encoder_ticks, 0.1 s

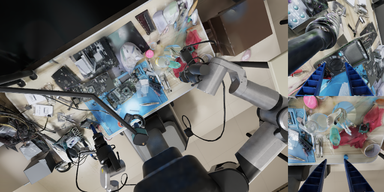R joints -60 -83 62 -103 -90 78 -55, 329 -347 205, -6 -2 -100, 0 -100 2, 39. L joints 25 35 -27 -125 -21 51 -25, 277 262 57, 67 11 -74, 71 -37 59, 45. Camera 582 -104 1003, -30 0 -95, -49 -86 15
1369,1103,2755,880,1024,2940,1417,39,2331,2442,1740,629,1812,2624,1759,45

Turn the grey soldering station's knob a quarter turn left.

1369,1103,2755,880,1024,2940,1417,40,2313,2480,1745,533,1882,2728,1806,51
